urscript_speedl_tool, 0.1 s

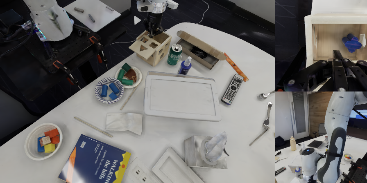R 81 596 641, -4 100 1, 76 3 -65, 0. Camera 728, 1 89 45, 100 -1 0

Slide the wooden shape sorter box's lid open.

speedl(in_tool([0.000, 0.000, 0.000, -0.01, 0.01, 0.03]), a=5)
rq_move(254)
